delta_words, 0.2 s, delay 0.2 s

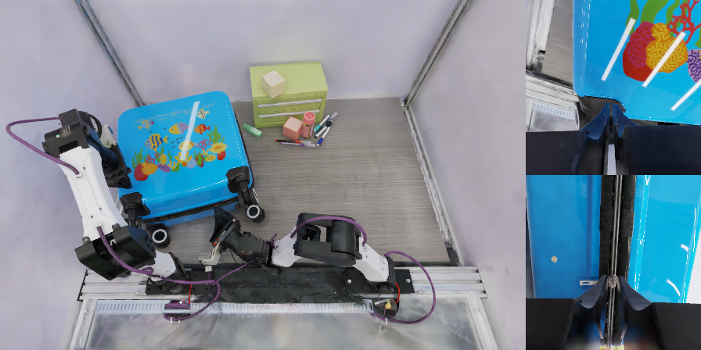R -176 835 346, -79 3 61, -4 -100 0, 11. L -403 690 378, -7 96 27, 90 -6 44, 0. Camera 951, -3 87 50, 100 4 0

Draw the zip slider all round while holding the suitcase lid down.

R up 1 away 2 tipaway 0 close 11 L left 11 up 2 near 20 tipaway 1 ccw 3 tipright 3
